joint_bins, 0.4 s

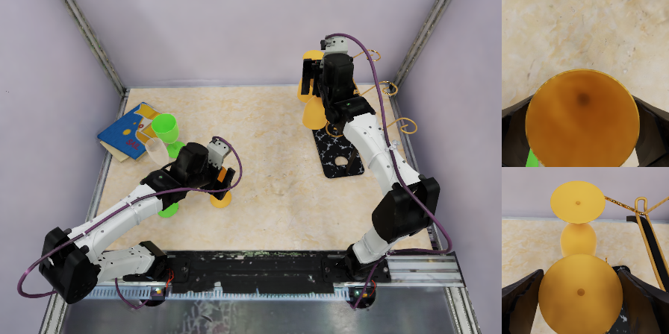R joints 18 93 90 -14 18 2, 489 -199 318, 96 -1 -29, 0 -100 4, 75. L joints -38 65 46 -24 -1 1, 251 114 139, 58 -44 -68, -61 -79 -1, 86. Camera -162 -15 954, 48 3 -87, 1 -100 -3

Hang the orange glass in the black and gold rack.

132 119 119 128 132 129 186 128 128 128 128 128 128 255
